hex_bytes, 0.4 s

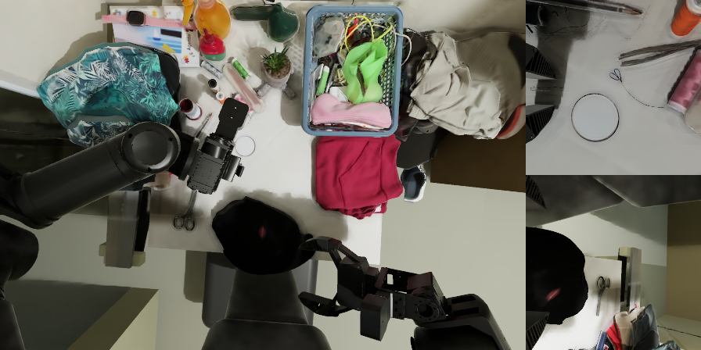R 67 556 -217, -86 50 -1, -1 0 100, 94. L -88 694 2, 0 100 0, 93 0 -38, 28. Camera 706, 1 100 -4, 100 -1 0

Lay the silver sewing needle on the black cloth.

80080080080080080000080980E7E07FB80080ABE4
